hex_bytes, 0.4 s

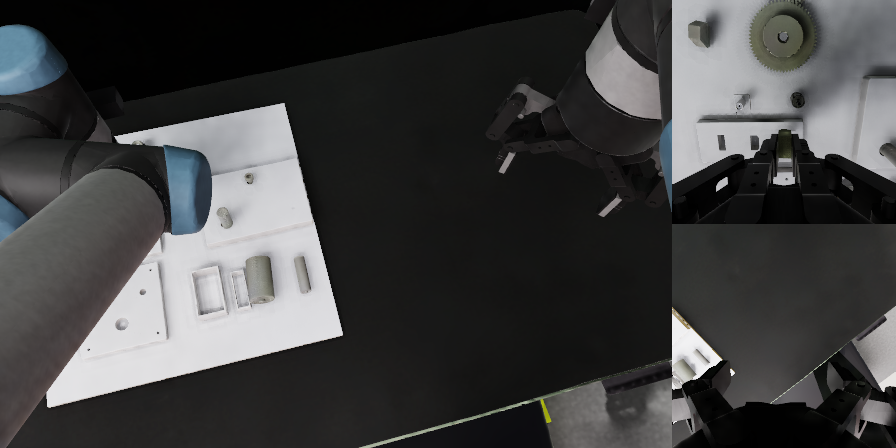R 198 453 245, -1 100 1, 89 2 -45, 85. L -272 699 328, 6 100 -7, 97 -4 26, 11. Camera 760, 0 91 41, 100 0 0

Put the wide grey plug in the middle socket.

80080080080080080000177E68987A6D172B80AFFF
